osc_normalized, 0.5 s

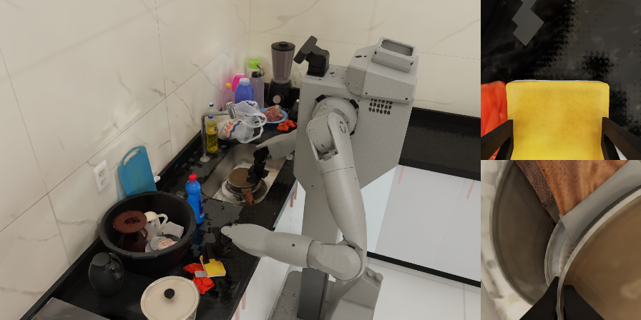R 421 -272 82, 12 -3 -99, 99 -11 12, 4. L 356 420 203, 40 -8 -91, -71 -65 -26, 68. Camera -195 1475 1504, 31 -76 -56, -93 -38 0

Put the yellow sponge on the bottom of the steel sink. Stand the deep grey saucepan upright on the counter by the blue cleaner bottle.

[0.005, -0.006, -0.001, 0.002, -0.003, 0.004, 1.00, 0.041, -0.184, 0.201, -0.011, -0.042, -0.053, 0.40]
